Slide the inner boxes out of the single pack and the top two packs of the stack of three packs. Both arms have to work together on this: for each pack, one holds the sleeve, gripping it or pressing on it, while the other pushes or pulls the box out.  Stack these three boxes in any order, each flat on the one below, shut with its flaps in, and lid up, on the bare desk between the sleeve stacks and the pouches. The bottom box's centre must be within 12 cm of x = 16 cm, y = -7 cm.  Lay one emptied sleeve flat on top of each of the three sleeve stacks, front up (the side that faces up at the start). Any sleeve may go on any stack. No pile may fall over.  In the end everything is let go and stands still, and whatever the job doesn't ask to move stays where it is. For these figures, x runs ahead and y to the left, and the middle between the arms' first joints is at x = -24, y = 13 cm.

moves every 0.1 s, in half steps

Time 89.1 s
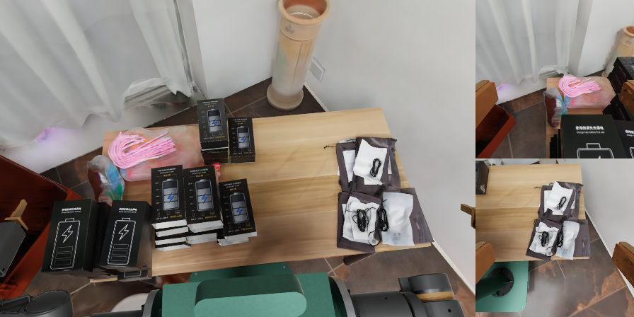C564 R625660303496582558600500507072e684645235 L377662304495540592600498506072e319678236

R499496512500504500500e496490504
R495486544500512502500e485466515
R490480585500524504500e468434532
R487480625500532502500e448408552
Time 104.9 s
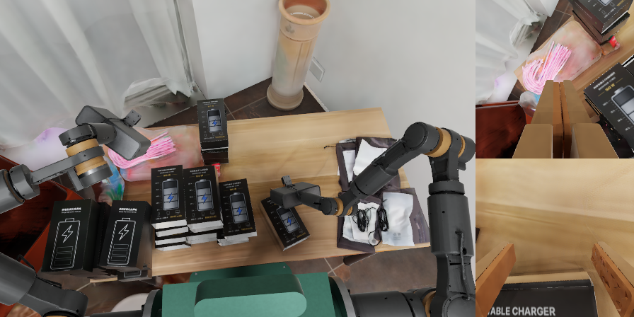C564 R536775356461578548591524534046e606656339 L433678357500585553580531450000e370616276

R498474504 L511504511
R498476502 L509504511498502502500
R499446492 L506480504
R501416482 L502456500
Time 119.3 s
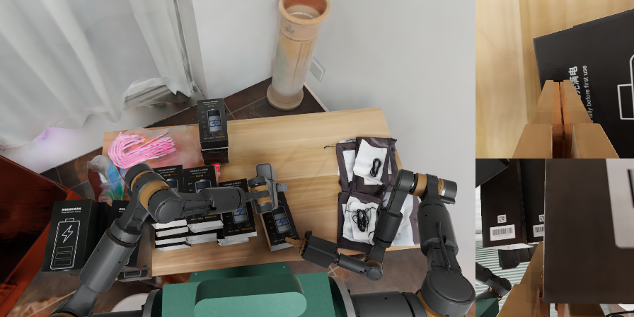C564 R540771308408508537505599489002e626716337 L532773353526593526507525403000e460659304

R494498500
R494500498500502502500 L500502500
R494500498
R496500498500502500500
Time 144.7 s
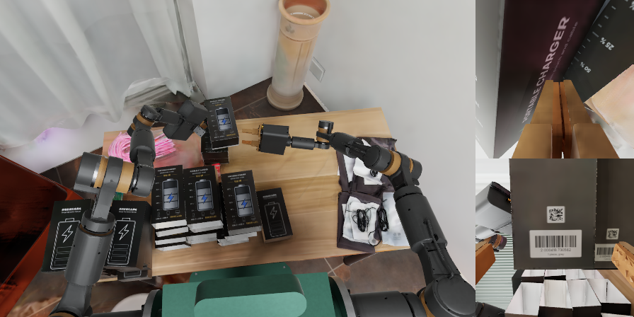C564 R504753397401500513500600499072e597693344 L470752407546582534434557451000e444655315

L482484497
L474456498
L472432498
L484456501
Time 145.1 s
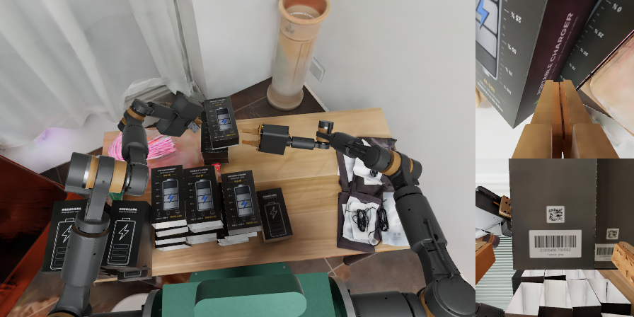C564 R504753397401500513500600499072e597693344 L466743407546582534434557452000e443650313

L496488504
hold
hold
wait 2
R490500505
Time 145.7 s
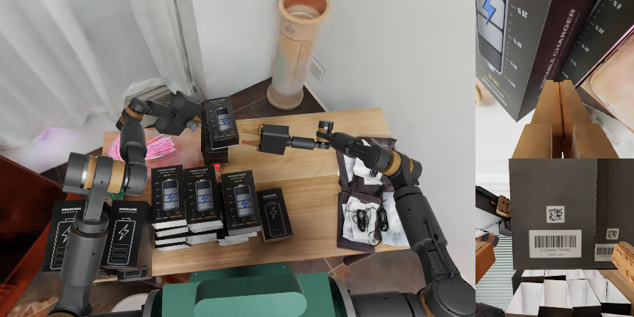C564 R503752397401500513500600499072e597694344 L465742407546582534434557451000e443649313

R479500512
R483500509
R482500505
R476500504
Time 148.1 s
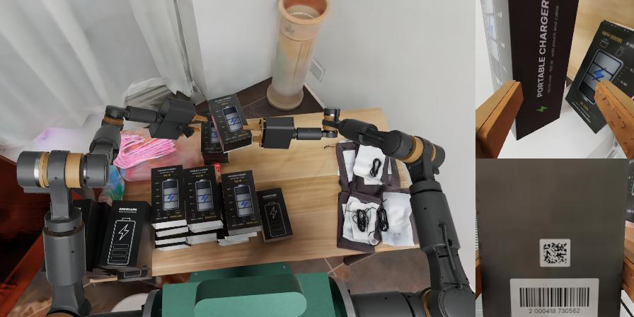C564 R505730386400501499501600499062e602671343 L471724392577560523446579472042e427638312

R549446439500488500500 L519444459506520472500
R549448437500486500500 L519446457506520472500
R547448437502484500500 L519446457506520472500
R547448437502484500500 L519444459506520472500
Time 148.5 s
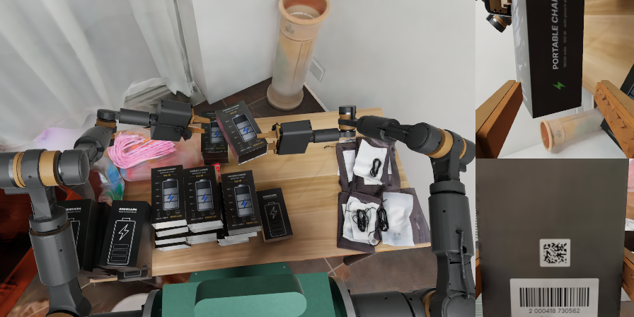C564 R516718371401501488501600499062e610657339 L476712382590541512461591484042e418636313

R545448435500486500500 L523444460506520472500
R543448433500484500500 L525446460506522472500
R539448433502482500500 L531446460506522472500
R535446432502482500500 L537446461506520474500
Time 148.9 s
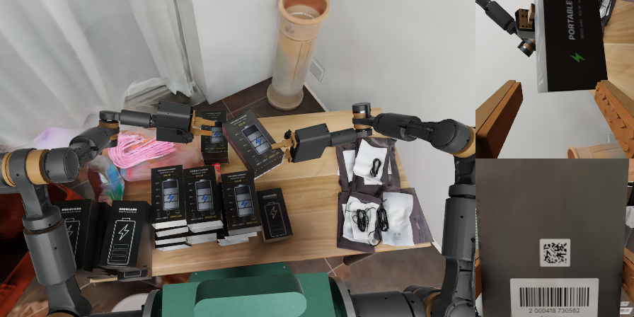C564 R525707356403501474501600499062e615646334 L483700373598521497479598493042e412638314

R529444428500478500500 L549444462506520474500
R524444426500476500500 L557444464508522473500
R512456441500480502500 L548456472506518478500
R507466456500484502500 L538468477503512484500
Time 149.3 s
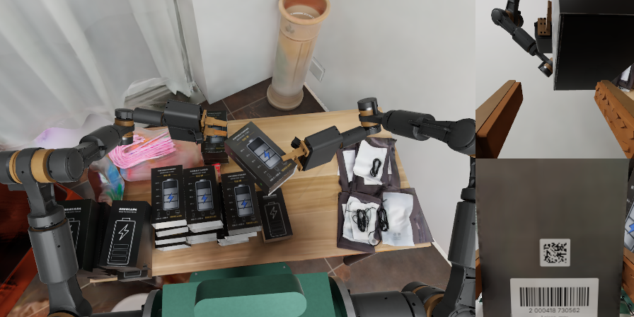C564 R529697342409500459501600499062e617638329 L493689366599503483496600499042e412641316

R504484476502492500500 L521484488503506492500
R500496494 L506498498
hold
hold
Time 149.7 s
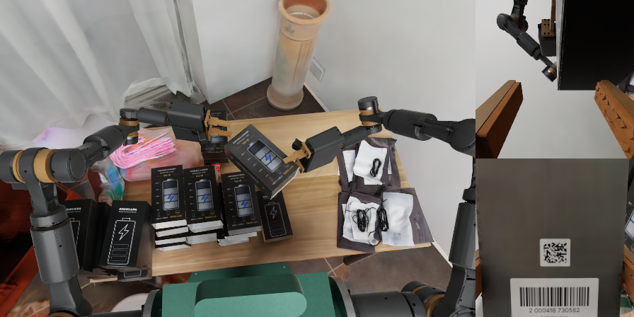C564 R530695340409500458501600499062e617636328 L495687364598501481499600500042e413642316

hold
L507502490
L511502481498502500500
L507500486
L509500489
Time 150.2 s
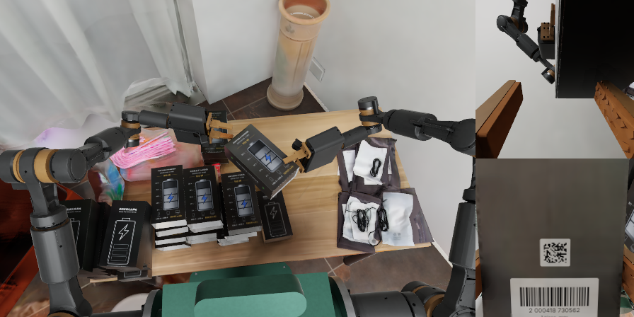C564 R530695340409500458501600499062e617636328 L497688362598501481499600499042e414641316

L513502485
L513500487
L511500489
L511500489
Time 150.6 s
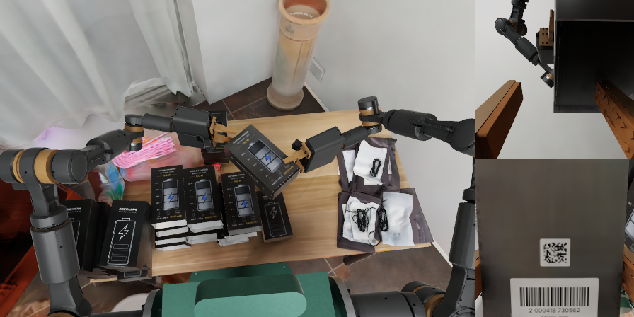C564 R530695340409500457501600499062e617636328 L499688359598501481499600499042e415639315

L511500489
L509498489
L509500491
L506500496
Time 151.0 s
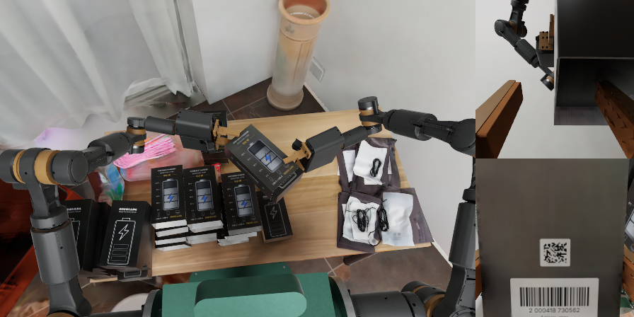C564 R530695340409500457501600499062e617636328 L501688357598501481499600499042e416638314

L504500496
L504500494
L507500492
L506500494
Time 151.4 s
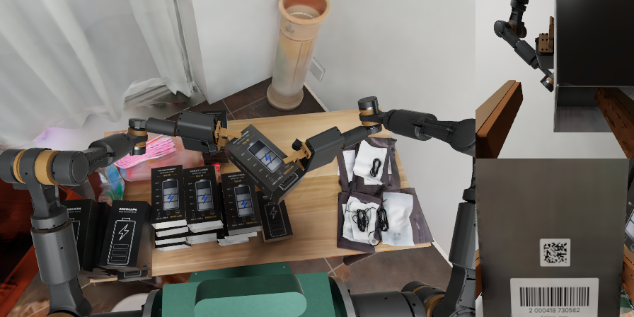C564 R530695340409500458501600499062e617636328 L502688356598501481499600499042e417638313

L504500494
L504500494
L504500496
L504500496
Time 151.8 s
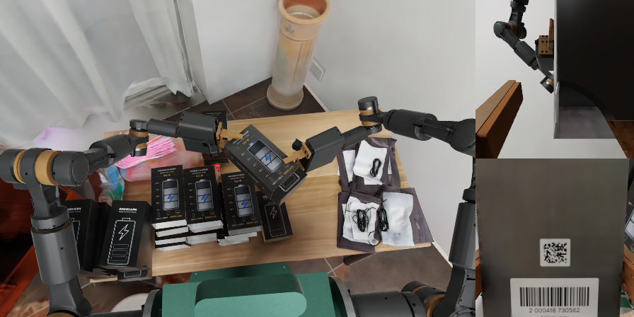C564 R530695340409500457501600499062e617636328 L503688355598501481499600499042e417637313

hold
L500500502500488500495
L498500506500476500495
L498496502500482500490
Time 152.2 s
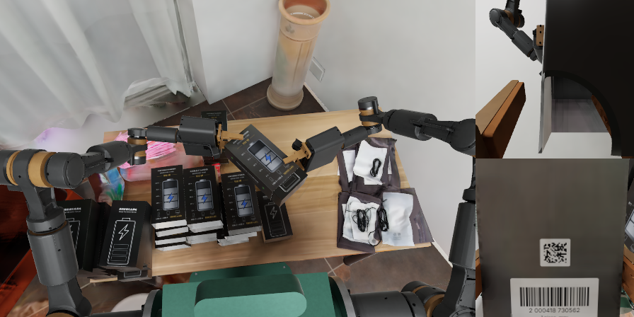C564 R530695340409500457501600499062e617636328 L503689356600501491499600499036e417633310

L500496502500484500490
L500500504500478500490
L498498502500480500490
L498498502500484500490
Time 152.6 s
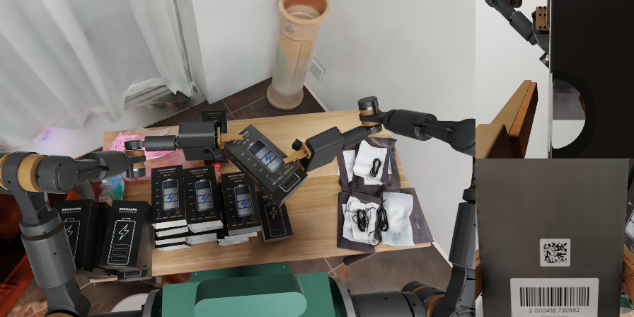C564 R530695340409500457501600499062e617636328 L503688357600501506499600499022e417628306

L498498504502486500490
L498498504500486500490
L498498504500488500493
L500500500500496500493
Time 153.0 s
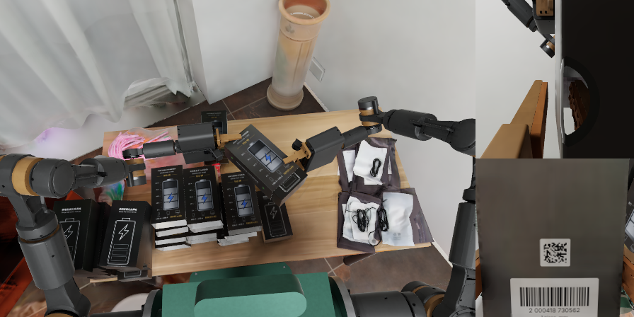C564 R530695340409500457501600499062e617636328 L502688358599501515499600499010e417626303

L500500498500500500494
L500500500500500500495
hold
hold
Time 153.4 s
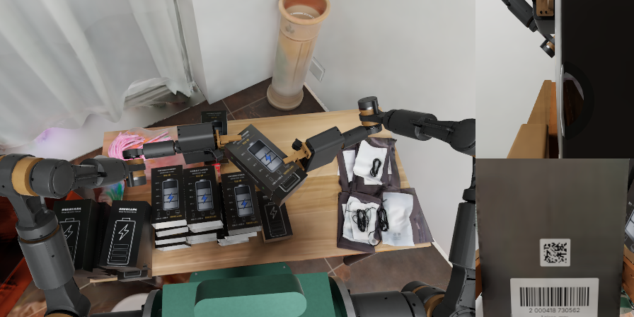C564 R530695340409500458501600500062e617636328 L502688358599501515499600500002e417626303

hold
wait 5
R500500502500500500514
R500500502500500500510
R500500500500500500505
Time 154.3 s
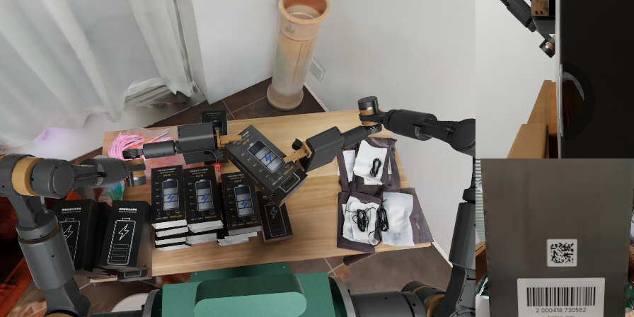C564 R530695340410500457500600500072e617636328 L502688358599501515499600499002e417626303

L500500500500500500505
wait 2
R509500491500492500500
R515500481500484500500
R513502481500486500500
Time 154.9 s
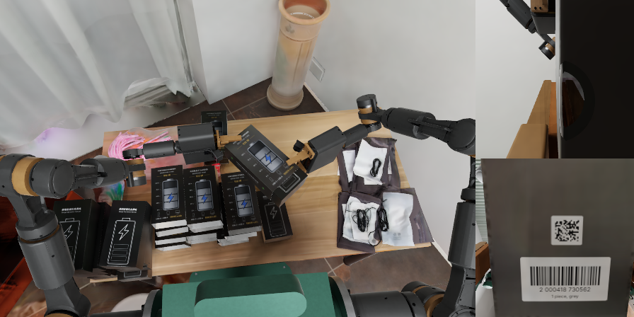C564 R532695338413500451500600500072e616637328 L502688358599501515499600499002e417626303

R515502481500488500500
R518500479500484500500
R515500481500486500500
R515500481500486500500
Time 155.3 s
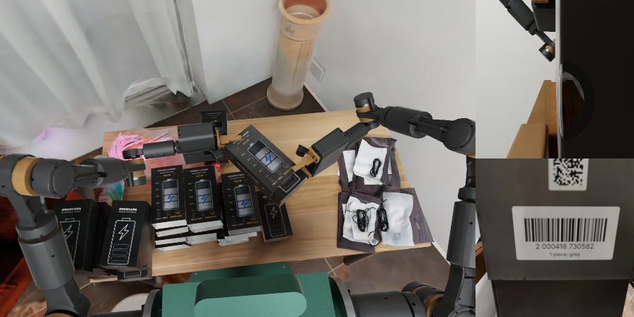C564 R536695333419500442500600500072e615638329 L502688358599501515499600499002e417626303

R518500479500484500500
R515502483500486500500
R507500492500494500495
R500500500500500500495
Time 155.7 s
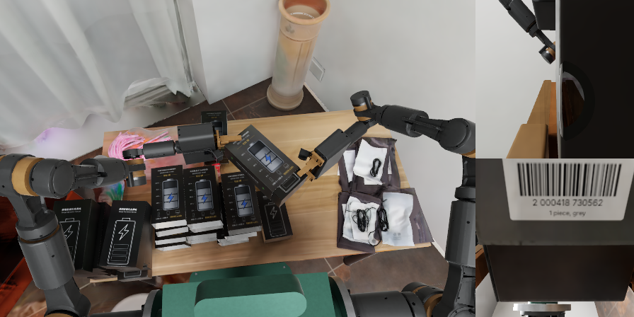C564 R538695330423500436500600500068e613639330 L502688358599501515499600499002e417626303

R500500500500500500493
R500500500500500500493
R500500500500500500493
R500500500500500500493
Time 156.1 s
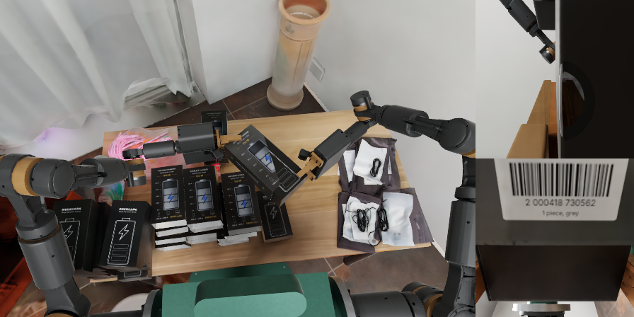C564 R538695330423500436500600500058e613639330 L502688358599501515499600499002e417626303

R500500500500500500493
R500500500500500500493
R500500500500500500495
R500500500500500500495
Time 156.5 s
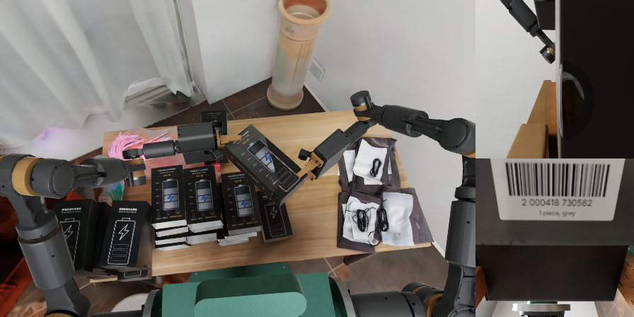C564 R538695330423500436500600500057e614639330 L502688358599501515499600499002e417626303

R509500491500500500506 L496500504
R517500483 L491500509
R519500481 L491500511
R517500481 L491500509
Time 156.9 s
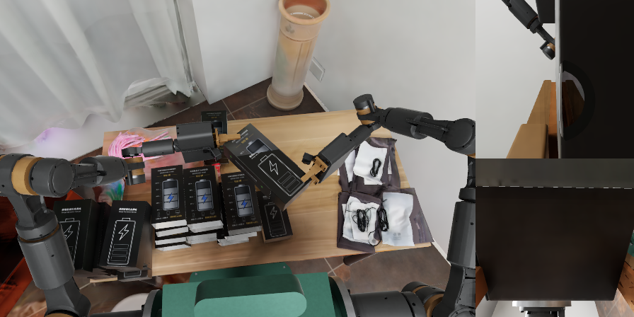C564 R541695327424500435500600499057e615637329 L501688359599501515499600499002e417626304

R511500489 L494500506
R513500487 L493500508
R517500481 L491500509
R519498481 L489500511
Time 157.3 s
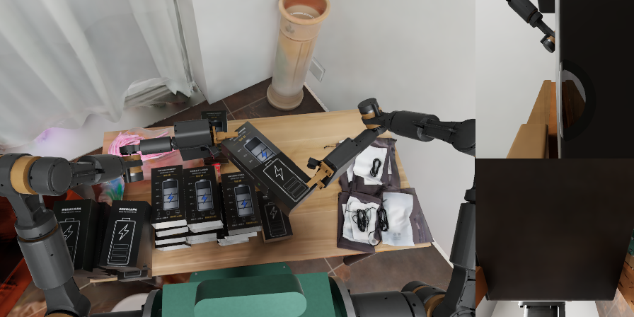C564 R544695323424500435500600499057e618635327 L499688361599501515499600499002e416627305

R519498481 L489500511
R511500489 L494500506
R511498489 L494500506
R517498483 L491498509
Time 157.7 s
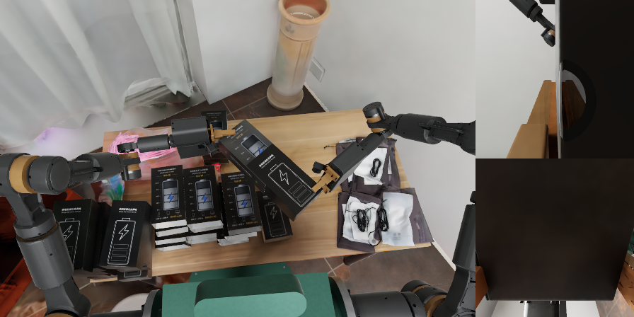C564 R547695320424500435500600499057e620634325 L498688362599501515499600499002e415627305

R519496481 L491496511
R519496481 L491496511
R511498489 L494498506
R520484479 L489484511
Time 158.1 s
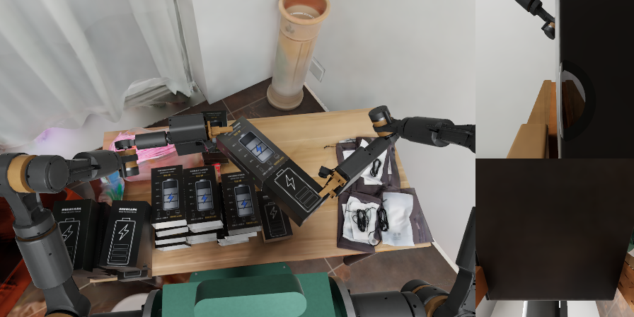C564 R551694316424500435500600499057e623631322 L496687364599501515499600499002e413627305

R535468465 L481468519
R539462461 L478462522
R539462461 L480462523
R522478478 L489478511
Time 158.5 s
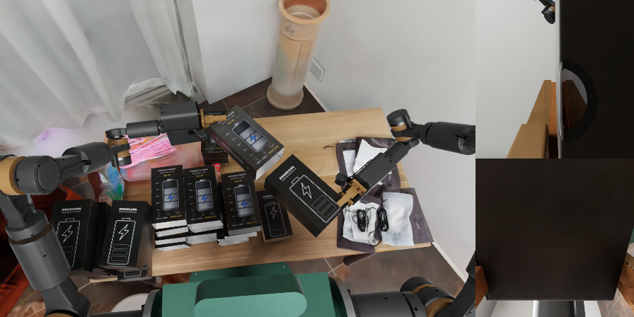C564 R559686308424500435500600500057e630625315 L492679369599501515499600499002e411625304

R504496496 L496496502
L500500500
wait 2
L498504500502504500500e502506506
L492514495508512501500e504520520
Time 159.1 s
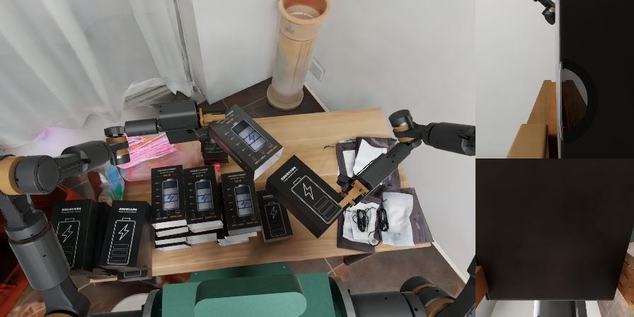C564 R559686308424500435500600500057e630624314 L491679368599501512499600501002e411627305

L483532489512522501500e509540535
L474550478514534503500e512558547
L465568465512542505500e514570553
L455580457508544507500e516578551
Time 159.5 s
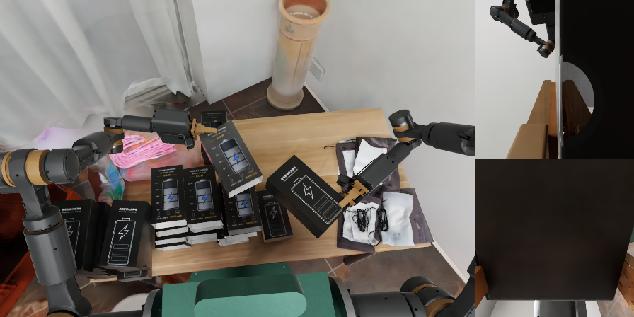C564 R559686308424500435500600500057e630624314 L484690362599503484499599511002e413638314

L450582448501544508500e517578545
L448574450497540508500e513570537
L455558459495532508500e510558527
L474536476498520506500e507536515
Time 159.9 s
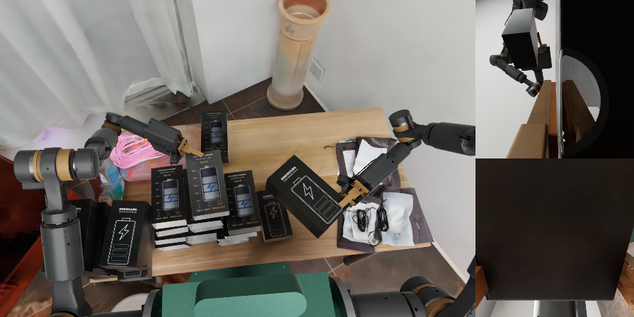C564 R559686308424500435500600500057e630624314 L474704352590507458497599510002e416651321

L491514491500508502500e502514506
hold
hold
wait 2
R504524500e519520513
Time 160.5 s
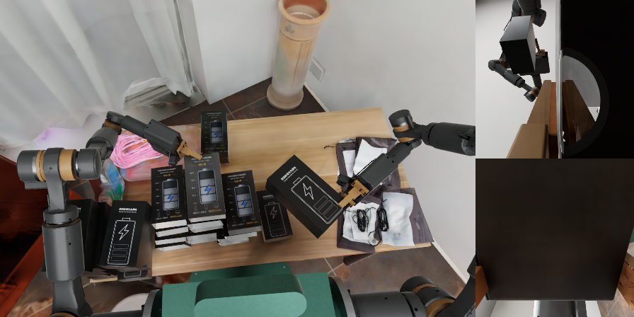C564 R559687308424500435500600500057e632627315 L474705351589508456496599510002e416653322

R512578503506504506500e561568537
R520612505509508511500e589604545
R516590505508508507500e572586529
R508536503e531538508
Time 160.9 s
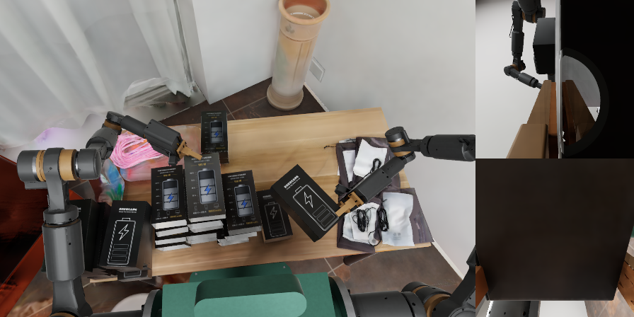C564 R562706309421501439496600506057e644641321 L474705351589508456496599510002e416653322

R502504500
hold
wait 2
R495512508498502500500e491510511
R484548529494510502500e473538538
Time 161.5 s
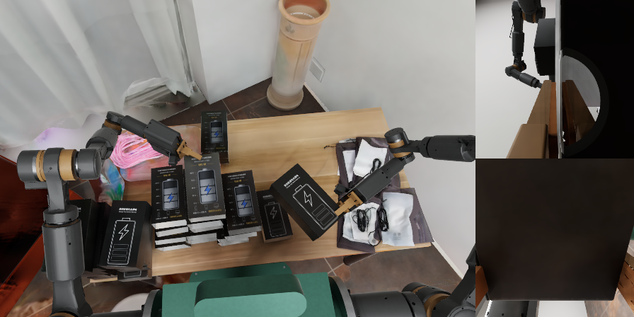C564 R561708311419499441495600505057e643645324 L474705351589508456496599510002e416653322

R472598548490518499500e453574565
R466642552488522497500e436608577
R465672541490524495500e426634577
R468684522492520493500e425644561
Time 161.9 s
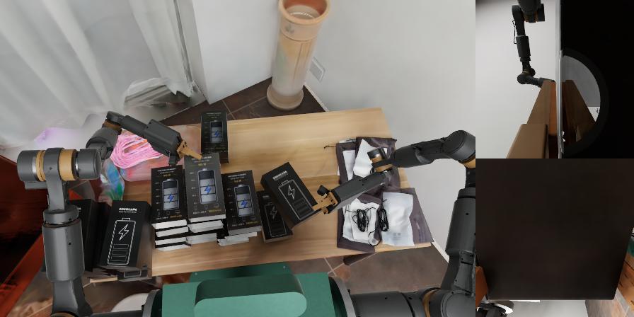C564 R554740322410497456497600500057e631667338 L474705351589508456496599510002e416653322

R472672502496514494500e431640541
R477640488500510494500e444614522
R487586485500506496500e467570510
R495532492e488526503
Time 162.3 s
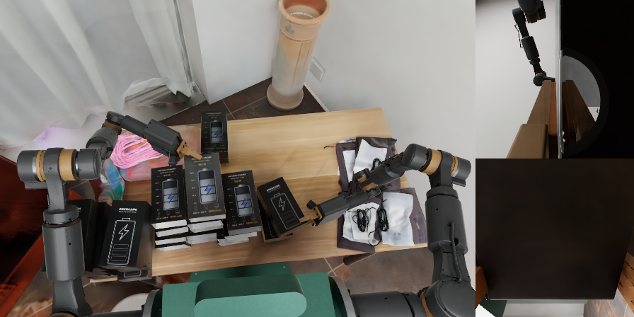C564 R550765320407500463501600499057e621689343 L474705351589508456496599510002e416653322

R498504498
hold
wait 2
R500510500502498500500 L498510504500498498500
R498520500504498500500 L494518506
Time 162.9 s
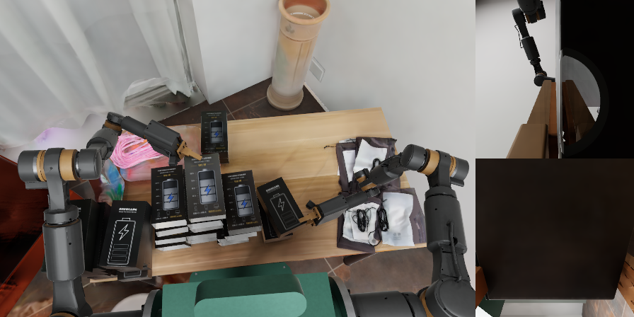C564 R550766320407501462500600500057e620690343 L474706351589507456497599511002e416654322

R498522500 L496522502
R500522500 L498524500
R500514500500498498515 L500514500500500500540
R500504500500498498515 L500504500500500500540
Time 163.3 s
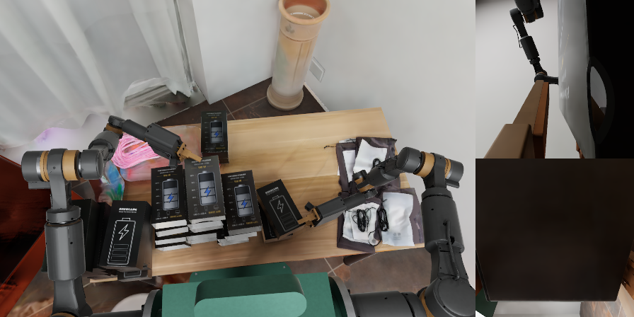C564 R550770320408501462501600501068e619693343 L473710351590507456497599510016e415657323

R500500500500500500508 L500500500500500500540
L500500500500500500540
L500500500500500500530
L500500500500500500519
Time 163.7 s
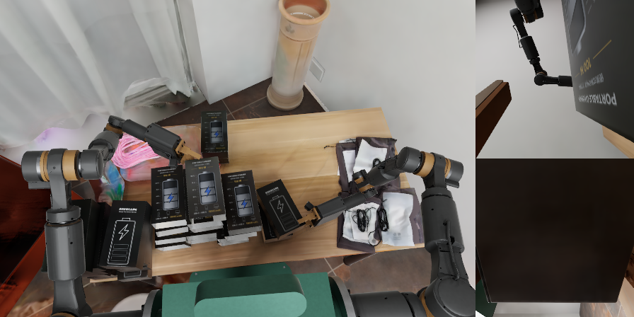C564 R550770320408501462501600501072e619693343 L473710351590507456497599510060e415657324

L500500500500500500507
hold
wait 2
R510500505 L493500512500496500500
R519500507 L488500521500494500500
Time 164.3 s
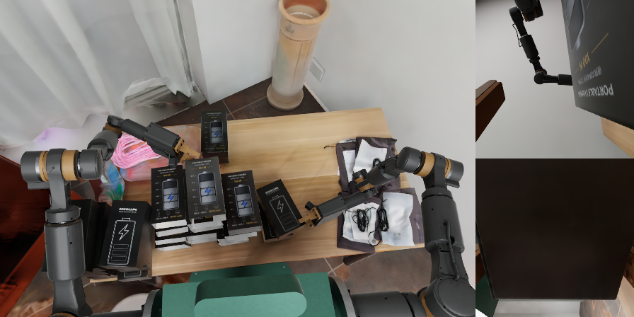C564 R550769320408501461500600502072e619693343 L473710352590507457497599511064e415657324

R521500508 L488500521500494500500
R521500510 L488498523500490500500
R521500510 L488496525500484500500
R519500507 L488496521500486500500
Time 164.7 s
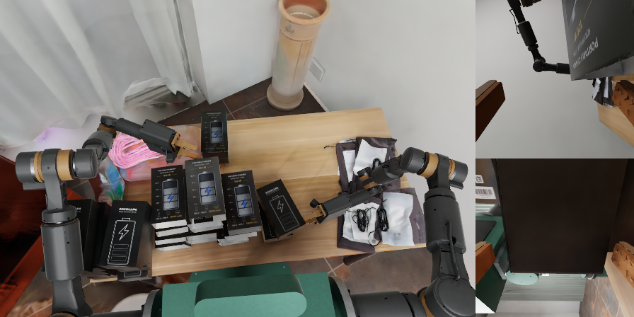C564 R555769323408501461500600502072e622692342 L470710358594507466496599511064e412655323

R512478505 L491480515500482500500
R506454502 L493464514500474500500
R492470495 L495474508500486500495
R481494489 L498492502500498500495
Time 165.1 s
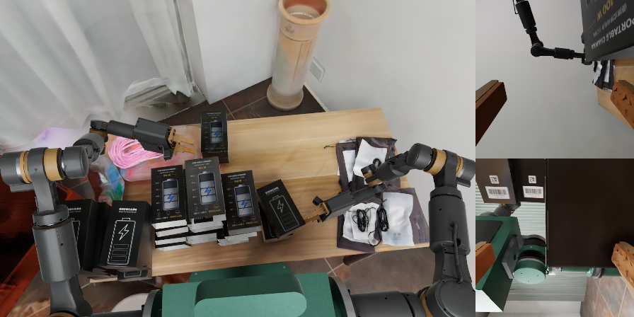C564 R555763322408501462500600502072e623687342 L469705360597507477495599510061e411649321

R477500484 L500500500500500500490
R481500489 L500500500500500500490
R483498489 L500500500500500500490
R479498486 L500500500500500500490
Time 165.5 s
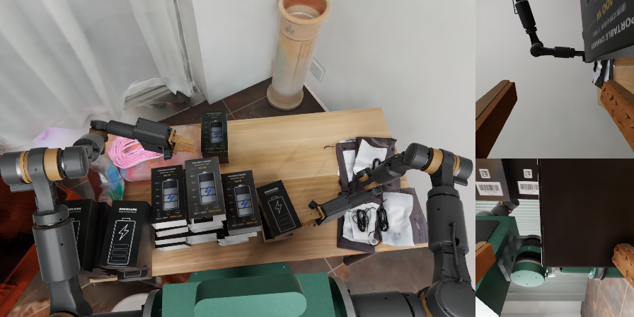C564 R551764319408501461501600501072e621687343 L469705360597507477495599510047e411649321

R477500484 L500500500500500500490
R487500491 L500500500500500500490
R487498491 L500500500500500500490
R479500486 L500500500500500500490
